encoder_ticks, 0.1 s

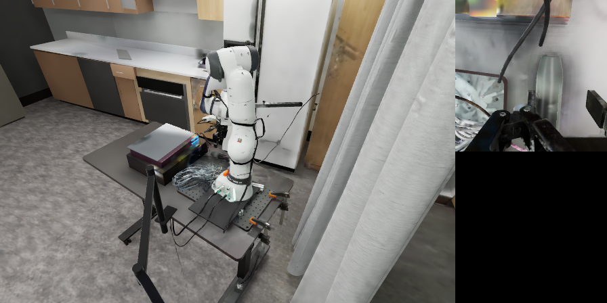R joints 22 -6 120 -153 32 147 109, 223 313 81, -22 7 -97, 97 9 -21, 58. Camera -800 -475 956, 67 47 -58, 57 -82 0
2297,1984,3415,302,2417,3725,3292,58

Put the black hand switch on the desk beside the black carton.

done
